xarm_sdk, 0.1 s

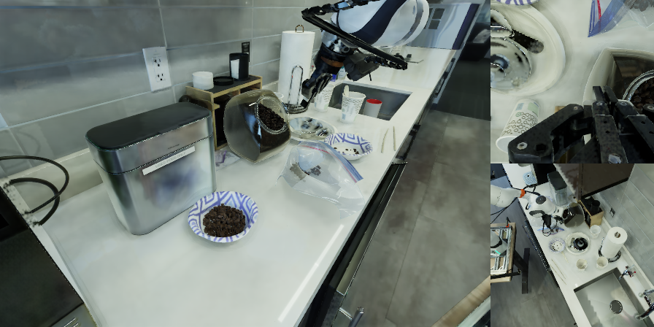R 607 90 177, 37 10 -92, -35 94 -4, 6. Camera 78 559 412, 74 -38 -55, -45 -89 0
arm.set_servo_cartesian([606.9, 89.9, 177.1, -177.6, 22.3, -158.6])
arm.set_gripper_position(58)

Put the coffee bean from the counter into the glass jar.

arm.set_servo_cartesian([591.3, 157.0, 189.3, -179.3, 28.7, -165.0])
arm.set_gripper_position(0)
